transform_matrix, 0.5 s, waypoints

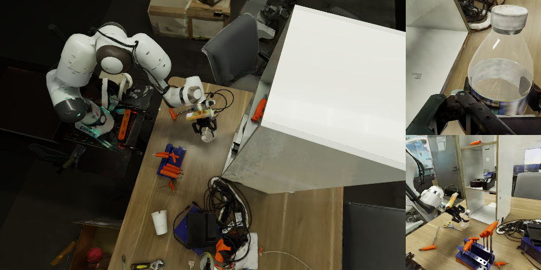R 613 90 129, 45 -66 -60, -89 -31 -33, 56. Camera 681 -255 1271, -8 29 -95, 96 27 0
matrix: -0.030 -0.895 0.446 0.613 -0.686 -0.306 -0.660 0.090 0.727 -0.326 -0.604 0.129; gripper: 0.056

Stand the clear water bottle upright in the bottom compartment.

matrix: 0.105 -0.818 0.566 0.672 -0.460 -0.545 -0.702 0.047 0.882 -0.187 -0.433 0.152; gripper: 0.016
